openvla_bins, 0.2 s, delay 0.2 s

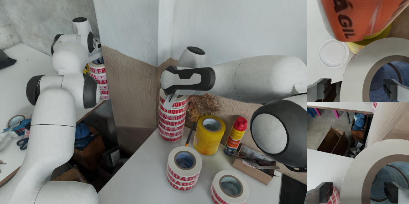R 79 -5 915, -27 65 71, 39 -60 69, 76. L -360 -222 1165, -4 61 79, 76 -50 42, 78. Camera 873, 0 -75 -66

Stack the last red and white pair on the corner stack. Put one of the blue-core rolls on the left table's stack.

128 112 112 128 128 128 255 123 115 110 128 128 128 255
